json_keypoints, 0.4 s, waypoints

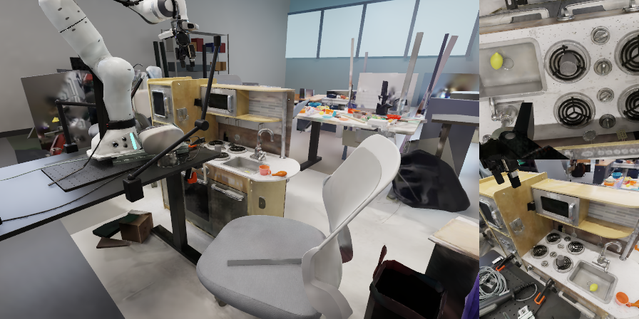R 395 18 536, 7 -7 -99, 9 99 -6, 87. Camera -438 -1121 557, 69 63 -36, 68 -73 0
{"arm": {"points": [386.6, 26.2, 655.1, 390.2, -35.7, 539.2, 400.2, 71.1, 532.3]}}

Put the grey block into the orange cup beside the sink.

{"arm": {"points": [421.8, 33.6, 622.8, 423.5, -15.7, 500.9, 430.7, 91.5, 505.1]}}
